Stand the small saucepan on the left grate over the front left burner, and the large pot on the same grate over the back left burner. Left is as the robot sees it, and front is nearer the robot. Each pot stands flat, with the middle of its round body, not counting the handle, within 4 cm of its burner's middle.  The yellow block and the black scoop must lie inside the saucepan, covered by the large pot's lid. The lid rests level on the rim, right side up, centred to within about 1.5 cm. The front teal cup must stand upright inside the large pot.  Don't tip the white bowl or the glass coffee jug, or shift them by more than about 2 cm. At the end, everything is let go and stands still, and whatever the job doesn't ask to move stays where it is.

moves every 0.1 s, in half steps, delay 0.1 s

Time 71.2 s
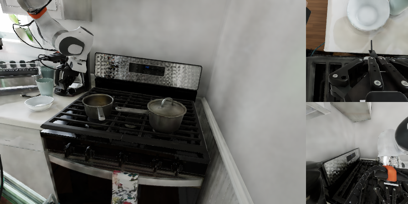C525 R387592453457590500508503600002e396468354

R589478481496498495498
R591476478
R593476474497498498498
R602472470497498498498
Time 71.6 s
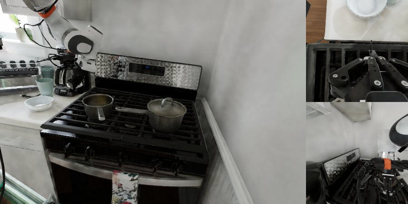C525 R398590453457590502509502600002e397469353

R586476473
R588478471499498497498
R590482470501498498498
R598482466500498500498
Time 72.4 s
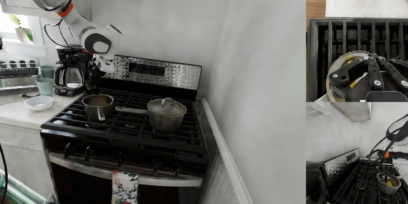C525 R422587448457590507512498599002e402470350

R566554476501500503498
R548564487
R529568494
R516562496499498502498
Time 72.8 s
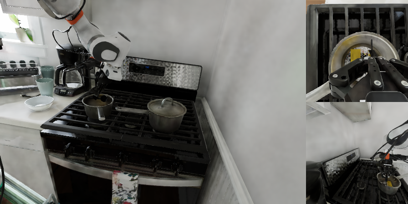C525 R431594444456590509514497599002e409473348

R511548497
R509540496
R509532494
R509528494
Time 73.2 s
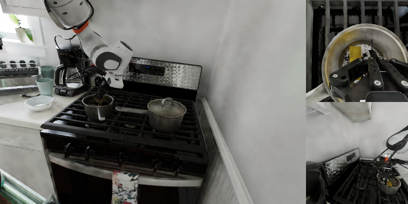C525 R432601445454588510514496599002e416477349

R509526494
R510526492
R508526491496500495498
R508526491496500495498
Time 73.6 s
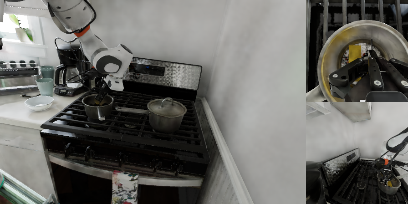C525 R432604445454588510513496599002e418478350

R508520491496500495498
R508514491496500495498
R508508491495500497498
R508506491495500497498
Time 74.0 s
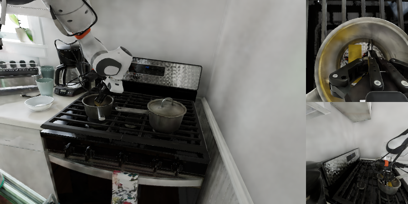C525 R432606445454588510514495599002e419479350

R509506489495500497498
R508506491495500497498
R507504492495500497498
R504502493
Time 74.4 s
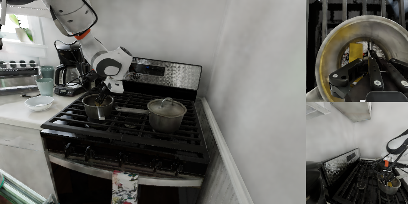C525 R432606444455589509513496599002e419479350

R502502497
hold
hold
hold
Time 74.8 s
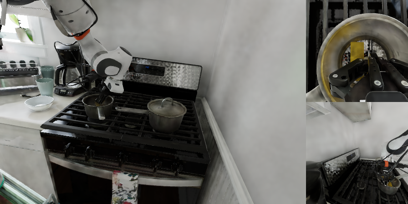C525 R433607444456589509513497599002e419479350

hold
hold
R500498500500500500514
R500498500500500500514
R500498500500500500512
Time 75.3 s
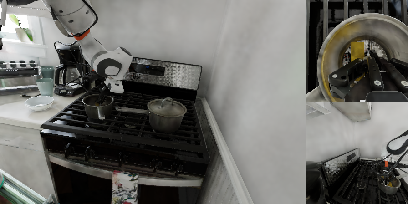C525 R433607444456589508513497599008e419479350

hold
hold
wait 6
R495456504
R489412507
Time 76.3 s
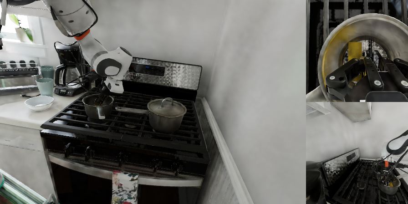C525 R433607444456589508513498599016e419479350

R508382507503494495500
R530366497503488488500
R557392483505484484500
R574422474505482484500
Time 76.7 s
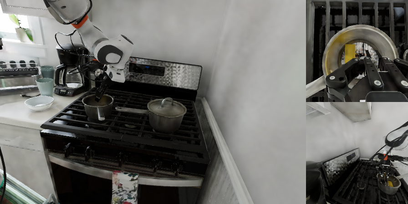C525 R435593446458590508511497599016e413475349

R583448471506480487500
R561472476504484493500
R567480475504484493500
R573480476503482490500
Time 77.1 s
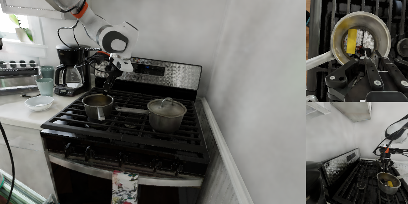C525 R446584444464593507504494600016e408472349

R585476479504480489500
R566482484504482493500
R568482487503482495500
R573482488504480493500
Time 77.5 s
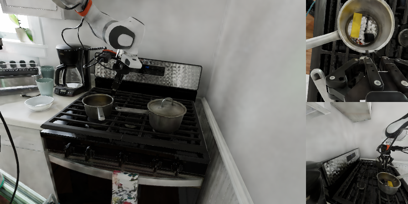C525 R457580441470595506498493600016e409472348

R584480488505478491500
R565486493503482495500
R567486494503482495500
R571486494503480495500
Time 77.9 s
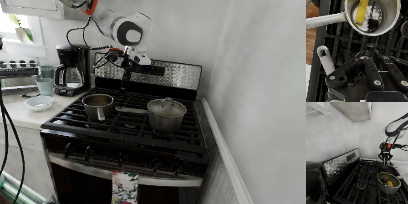C525 R468577439475597505491493599016e412474348

R582482491502476492500
R564488494503480495500
R569488495503480495500
R574486493502480492500
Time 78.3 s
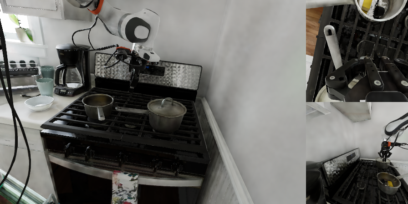C525 R479574437479598503483493598016e415476348

R587482492503478490500
R567488494501480494500
R570486493501480494500
R576486494502478492500
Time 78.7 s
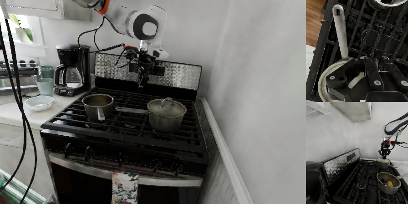C525 R489571434485599502476494597016e418478348

R589482493502476492500
R569488495501480494500
R571488494501480494500
R578488495501480491500
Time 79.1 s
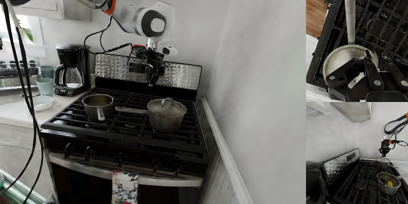C525 R500568432490599501469496595016e422481349

R583484494501478491500
R570486496501480494500
R563490496500482496500
R557492499500482496500
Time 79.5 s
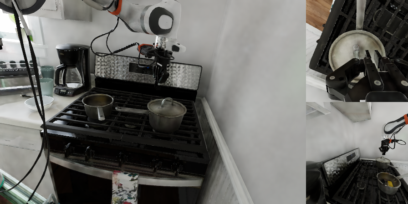C525 R511565430495600500462498593016e425484350

R552494499500484496500
R547496500500484496500
R539498500499486497500
R532498501501488498500
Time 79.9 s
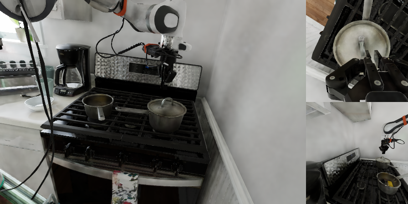C525 R517564429498600500458499591016e428486351

R529498501501488498500
R528498500501488498500
R526498499499488497500
R526500499499488497500
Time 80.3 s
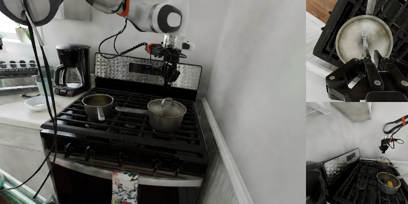C525 R521563429500600500456500590016e429488351

R521502501500490500500
R515504502500492500500
R511504502500492500500
R508504502500492500500
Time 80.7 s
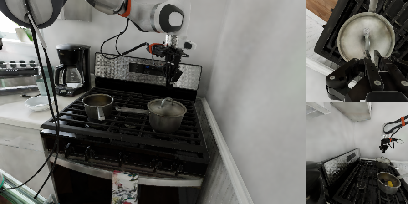C525 R523562429500600500455500589016e430488352

R508504502500492500500
R508502502500492500500
R506504501502494501500
R504502500
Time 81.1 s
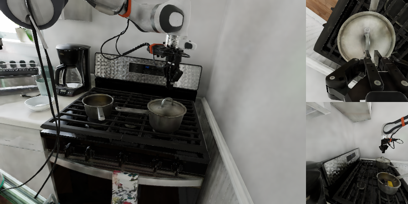C525 R523562429501600500453501588016e430489352

R502502501
hold
hold
hold
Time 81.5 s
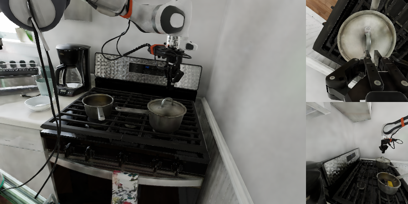C525 R524563429500600500452500588016e431490352

hold
R499526502500498500526
R501548503500496500526
R501566503500494500524
R503570502500494500515
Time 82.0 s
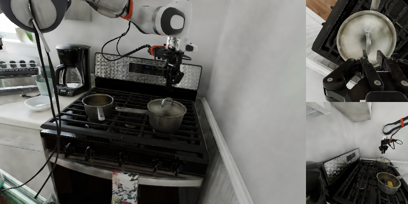C525 R524565429499600500451500587032e431490352

R503552499499496497506
R503542499
R503534499
R501530498
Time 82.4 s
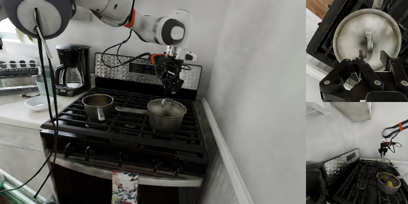C525 R524573429498600500449499586042e433493353

R501530498
R500528496
R500528496
R500528496
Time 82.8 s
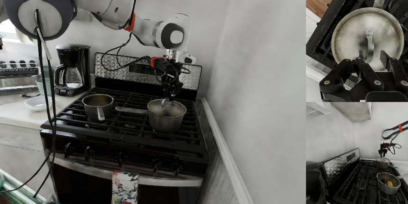C525 R524577430498600500449499586042e434493353

R501526498
R501520498
R501514498
R501510498
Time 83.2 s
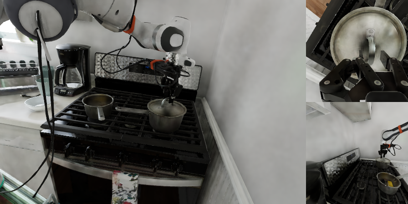C525 R524579430498600500449499586042e434494353

R500508496
R499506495
R497502493
R497498493
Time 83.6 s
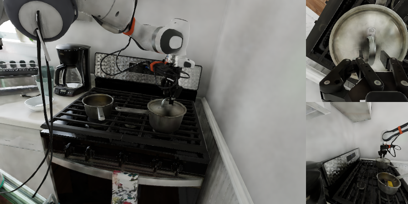C525 R525581430499600500448499585042e434494353

R495494492
R497492493
R496494495
R498496496
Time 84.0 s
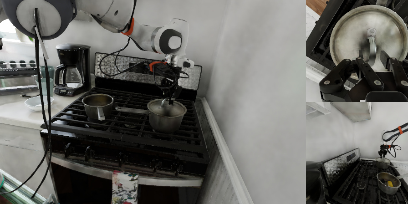C525 R524580430500600500449501586042e434493353

hold
hold
hold
hold
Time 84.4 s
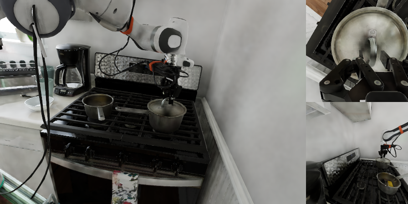C525 R524580429501600499449501586042e433492353

R500502504
R500500504
R500500504
R500500504
R500500504
R500500504502500501460
R500500504502500501460
R500500504502500501461
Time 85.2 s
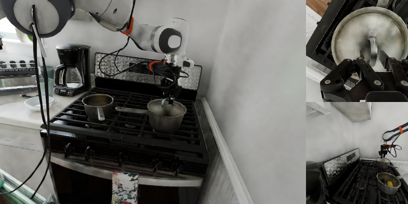C525 R524580429501600499449501586035e433492352

R500500504502500501470
R500502504502500501480
R501502503502500501487
R501502503502500501487
